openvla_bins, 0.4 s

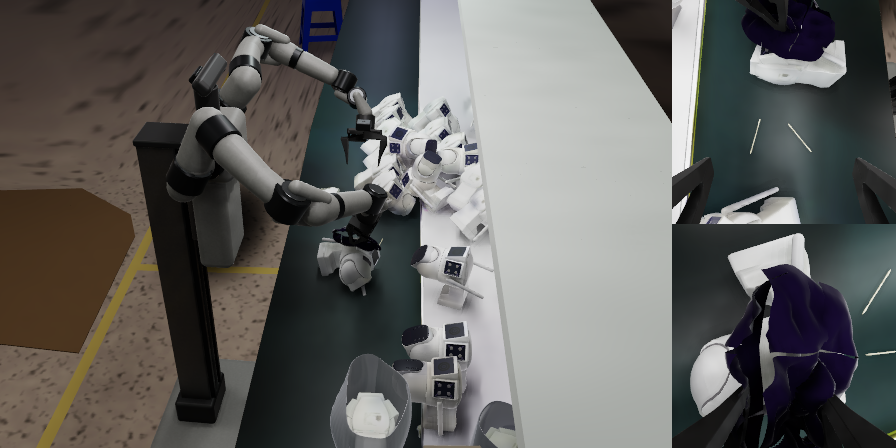R 58 36 1944, -27 62 74, 41 -62 67, 42. L 80 -186 2046, -6 100 -5, -99 -6 8, 89. Camera 1278, 0 -83 -56

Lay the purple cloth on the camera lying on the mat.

128 130 128 128 128 128 63 128 128 128 128 128 128 253
